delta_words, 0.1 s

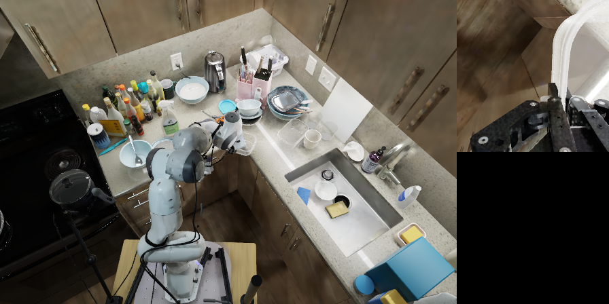R 45 1368 926, 6 99 13, 35 -15 93, 7. Camera 1604, 1 83 55, 100 -1 0

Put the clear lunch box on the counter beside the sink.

R right 36 up 11 near 12 cw 10 close 7
